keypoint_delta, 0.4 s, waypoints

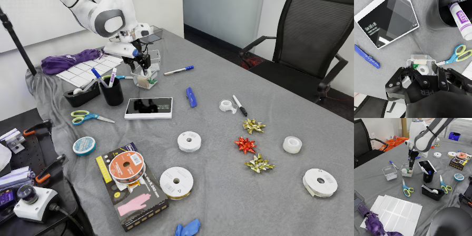R -201 521 902, 5 99 10, -88 -1 48, 63. Camera 611, -4 67 74, 100 6 0

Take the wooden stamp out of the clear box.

R504537507501499507509501503
